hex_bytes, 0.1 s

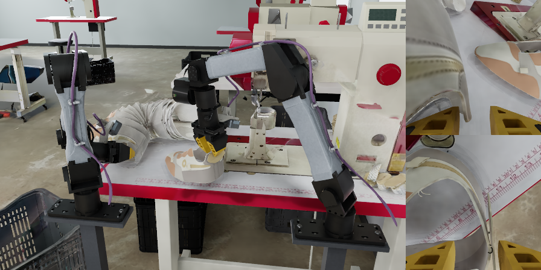R 25 455 977, 12 99 3, 66 -5 -75, 29. L -234 502 1059, 79 32 52, 61 -35 -71, 19. Camera 565, 0 38 92, 100 1 0

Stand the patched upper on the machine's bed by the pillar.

800800800800800800B3A7FE802805800800800C86
